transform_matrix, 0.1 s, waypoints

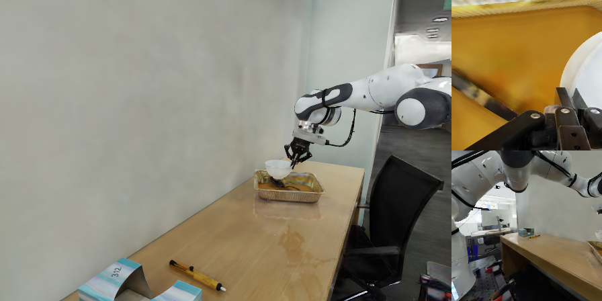R 720 -364 156, 26 10 -96, 89 36 28, 5. Camera 314 767 499, 55 -80 -23, -82 -57 1
matrix: -0.374 0.891 0.257 0.720 0.927 0.360 0.101 -0.364 -0.002 0.276 -0.961 0.156; gripper: 0.005

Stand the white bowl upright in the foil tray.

matrix: -0.296 0.918 0.264 0.728 0.955 0.285 0.080 -0.367 -0.002 0.276 -0.961 0.102; gripper: 0.000
